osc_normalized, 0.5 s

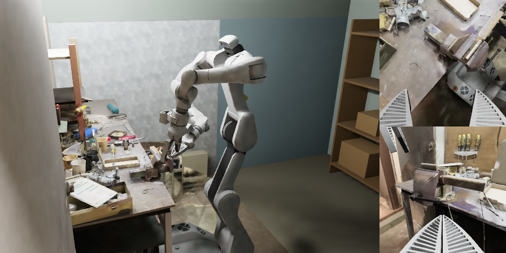R 201 25 42, 78 55 -30, 58 -82 1, 0. L 296 277 170, 17 -20 -97, -77 -64 -1, 119. Base. Camera 738 1708 863, -33 -88 -34, -93 35 0

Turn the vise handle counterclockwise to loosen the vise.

[0.069, 0.242, -0.115, -0.001, 0.019, -0.035, 1.00, 0.000, 0.000, 0.000, 0.000, 0.000, 0.000, -0.99, 0.000, 0.000, 0.000]
